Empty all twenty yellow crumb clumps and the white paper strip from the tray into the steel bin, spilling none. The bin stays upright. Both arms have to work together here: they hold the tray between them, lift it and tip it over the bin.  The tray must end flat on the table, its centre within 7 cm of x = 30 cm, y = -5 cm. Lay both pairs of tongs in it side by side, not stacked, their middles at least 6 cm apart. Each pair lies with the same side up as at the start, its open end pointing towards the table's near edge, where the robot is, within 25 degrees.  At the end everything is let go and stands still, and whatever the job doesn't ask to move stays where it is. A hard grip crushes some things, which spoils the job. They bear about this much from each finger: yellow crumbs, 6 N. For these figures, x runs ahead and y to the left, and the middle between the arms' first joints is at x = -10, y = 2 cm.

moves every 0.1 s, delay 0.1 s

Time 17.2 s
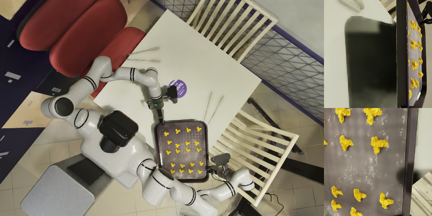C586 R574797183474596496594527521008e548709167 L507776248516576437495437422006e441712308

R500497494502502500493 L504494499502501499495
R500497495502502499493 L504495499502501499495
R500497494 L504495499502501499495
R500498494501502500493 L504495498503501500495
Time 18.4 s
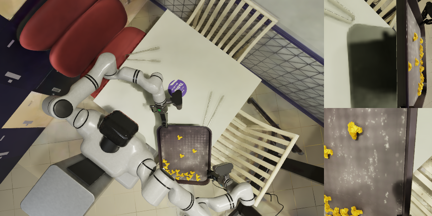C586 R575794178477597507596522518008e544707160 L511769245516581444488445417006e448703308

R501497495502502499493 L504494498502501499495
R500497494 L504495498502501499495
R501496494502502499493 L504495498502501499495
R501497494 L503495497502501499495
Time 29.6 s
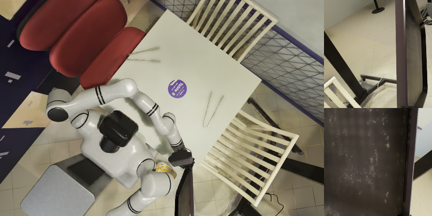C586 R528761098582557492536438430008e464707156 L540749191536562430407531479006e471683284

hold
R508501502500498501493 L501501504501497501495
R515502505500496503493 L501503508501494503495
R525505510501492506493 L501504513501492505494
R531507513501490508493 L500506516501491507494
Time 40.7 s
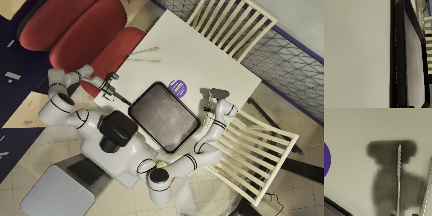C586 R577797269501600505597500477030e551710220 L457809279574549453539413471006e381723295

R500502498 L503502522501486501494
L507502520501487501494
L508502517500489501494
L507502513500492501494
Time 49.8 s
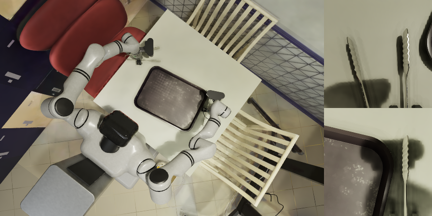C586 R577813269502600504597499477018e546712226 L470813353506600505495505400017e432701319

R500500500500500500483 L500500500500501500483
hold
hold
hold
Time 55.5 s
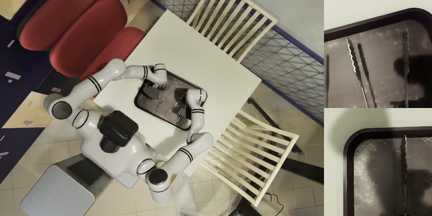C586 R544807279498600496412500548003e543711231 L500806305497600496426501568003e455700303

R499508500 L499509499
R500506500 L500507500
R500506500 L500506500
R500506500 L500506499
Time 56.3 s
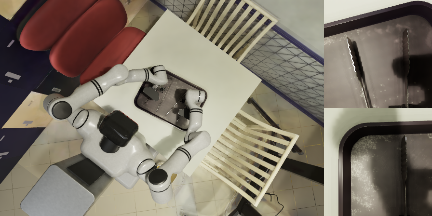C586 R544812279497600496412499548003e541713232 L499812305497600496426500568003e457703299

hold
hold
R500500500499499500525 L501500500500500500524
R500500500499500500525 L500500500500500500524
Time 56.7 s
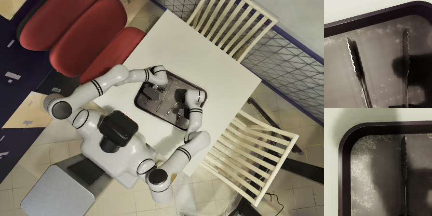C586 R544812279498600496412500547008e540713232 L499812305497600496426500568007e457703299

R499500501500500500518 L500500500500500500518
hold
hold
hold
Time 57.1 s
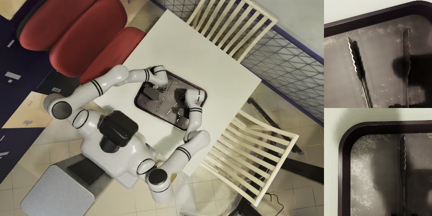C586 R544812280498600496412500548026e540712233 L500812305497600496426501567026e457703299

hold
R500492500 L499492500
R500484499 L499484500
R505470493 L492470504
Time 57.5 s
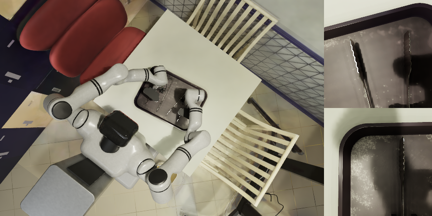C586 R543807279498600496412500547026e544711230 L499807304497600495426501568026e453699305

R508460487 L486460506
R515460478 L475459512
R519464470 L468462513
R519475469 L467474513
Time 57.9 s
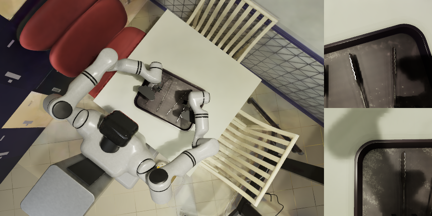C586 R547793272497600496412499547026e550708223 L491793304497600495427501568026e446691315

R516485475 L474484511
R511490481 L479490507
R509492485 L484492505
R507494488 L486494504
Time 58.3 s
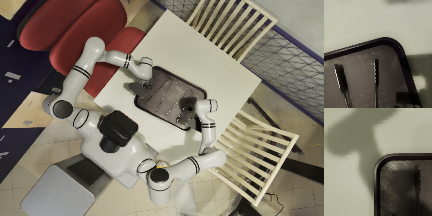C586 R552788264498600496412500547026e555706215 L482788307497600496427501568026e437686321

R505496492 L491496503
R504497493 L492498503
R504497493 L492498502
R504498493 L492498502
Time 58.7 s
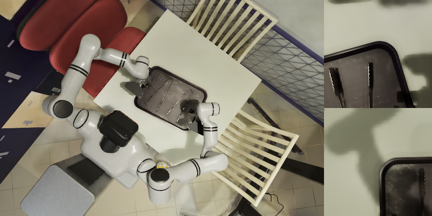C586 R553787261498600496412500547026e557705212 L479786307497600496427501568026e434685323

R504498494 L493498502e493503502
R504498493 L493498502e493503502
R504497493 L492498502
R502498495 L495498502
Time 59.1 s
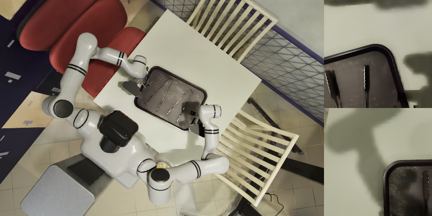C586 R555786258498600496412500547026e557705210 L476786308497600496427501568026e431685324

R501499498 L498499501
hold
hold
hold
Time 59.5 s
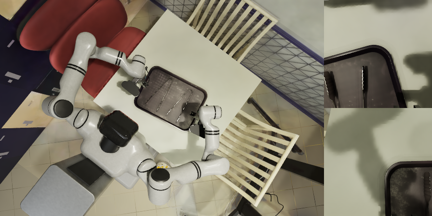C586 R555786258498600496412500547026e558705209 L476786308497600496426501568026e430685324

hold
hold
hold
hold
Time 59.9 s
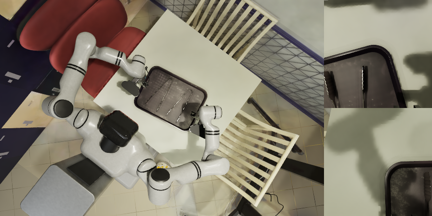C586 R555786258498600496412500547026e558705209 L476785308497600496426500568026e430685324

hold
hold
hold
hold
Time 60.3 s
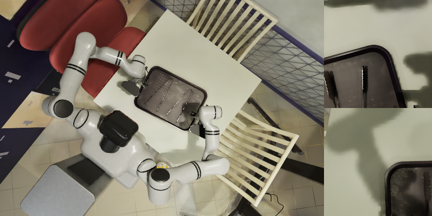C586 R555786258498600496412500547026e558705209 L476785308497600496426500568026e430685324

hold
hold
hold
hold
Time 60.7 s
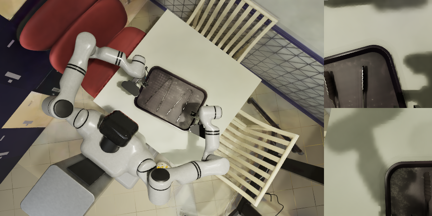C586 R555786258498600496412500547026e558705209 L476785308497600496426500568026e430685324

done
